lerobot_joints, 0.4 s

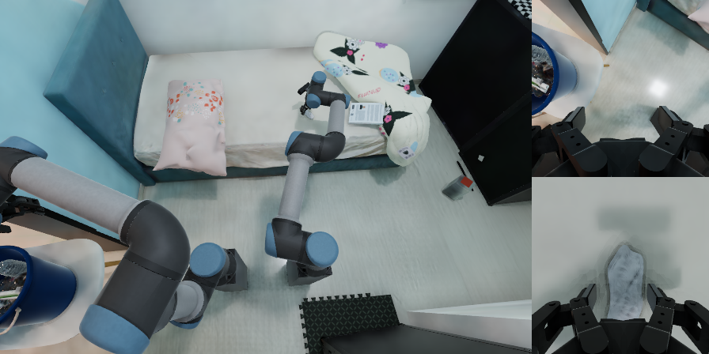R joints -198 -4 16 -106 -83 -58, 931 -339 34, 11 10 -99, 64 -77 0, 60. L joints -117 -93 87 -90 -94 32, 122 694 553, 12 7 -99, 50 -86 0, 85. Camera -149 -3 1231, 46 -3 -89, -8 -100 -1
{"right_j1.pos": -198.4, "right_j2.pos": -3.8, "right_j3.pos": 15.6, "right_j4.pos": -106.0, "right_j5.pos": -83.0, "right_j6.pos": -58.4, "right_grip.pos": 71, "left_j1.pos": -117.2, "left_j2.pos": -92.8, "left_j3.pos": 86.8, "left_j4.pos": -90.4, "left_j5.pos": -94.2, "left_j6.pos": 32.5, "left_grip.pos": 100}

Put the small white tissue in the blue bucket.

{"right_j1.pos": -198.7, "right_j2.pos": -3.2, "right_j3.pos": 14.6, "right_j4.pos": -105.7, "right_j5.pos": -83.0, "right_j6.pos": -58.6, "right_grip.pos": 71, "left_j1.pos": -117.2, "left_j2.pos": -92.8, "left_j3.pos": 86.8, "left_j4.pos": -90.4, "left_j5.pos": -94.2, "left_j6.pos": 32.5, "left_grip.pos": 100}
